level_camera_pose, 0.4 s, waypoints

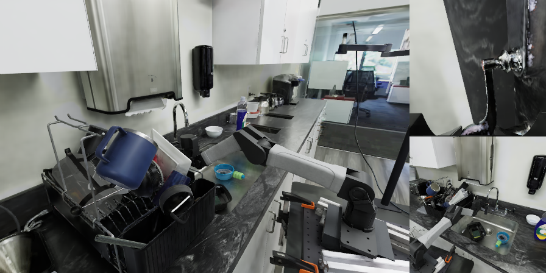R -237 382 813, -85 8 52, -2 98 -18, 43. Camera 620, 0 35 94, 100 1 0
R441596453415508552498598482043

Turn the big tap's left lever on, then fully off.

R456595454408510537503598481038
